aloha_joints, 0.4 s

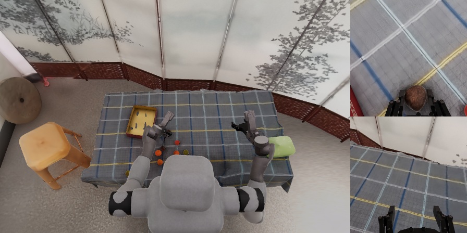R joints -7 21 22 -116 -4 52 41, 471 -354 259, 80 17 -57, 23 -97 4, 70. L joints -22 3 21 -66 19 51 -33, 528 79 21, 40 -31 -86, -61 -79 0, 40. Camera -103 32 1397, 48 -1 -88, -2 -100 -1
[-0.379, 0.051, 0.360, -1.151, 0.337, 0.882, -0.584, 0.57, -0.122, 0.375, 0.390, -2.032, -0.077, 0.903, 0.723, 1.00]

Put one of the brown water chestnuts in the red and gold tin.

[-0.403, 0.125, 0.415, -1.295, 0.281, 1.021, -0.621, 0.47, -0.122, 0.375, 0.390, -2.032, -0.077, 0.903, 0.723, 1.00]
